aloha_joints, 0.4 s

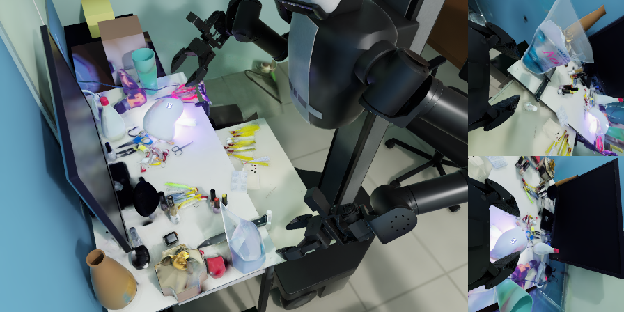R joints 18 -7 -28 -152 17 71 60, 380 -340 210, 78 22 -58, 26 -96 -1, 92. L joints 59 37 18 -132 5 16 -24, 260 278 48, 61 -41 -68, -69 -69 -20, 92. Camera 567 702 1047, -23 -60 -77, -93 36 0
[1.037, 0.648, 0.309, -2.304, 0.084, 0.273, -0.424, 1.00, 0.309, -0.129, -0.493, -2.656, 0.304, 1.235, 1.047, 1.00]

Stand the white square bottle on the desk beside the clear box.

[1.305, 0.760, 0.154, -2.308, 0.191, 0.068, -0.142, 1.00, 0.309, -0.129, -0.493, -2.656, 0.304, 1.235, 1.047, 1.00]
